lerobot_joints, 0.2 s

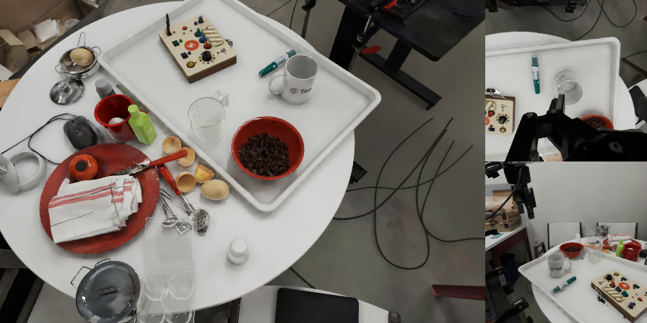R joints 3 -28 8 -166 16 143 1, 342 83 319, 7 14 -99, 4 99 14, 87. Camera 920 393 684, -31 -34 -89, -75 66 0
{"j1.pos": 3.5, "j2.pos": -28.2, "j3.pos": 8.3, "j4.pos": -166.3, "j5.pos": 16.5, "j6.pos": 142.8, "j7.pos": 0.9, "grip.pos": 100}

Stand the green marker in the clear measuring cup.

{"j1.pos": -2.1, "j2.pos": -9.6, "j3.pos": 6.1, "j4.pos": -165.0, "j5.pos": 11.2, "j6.pos": 160.2, "j7.pos": -5.0, "grip.pos": 100}
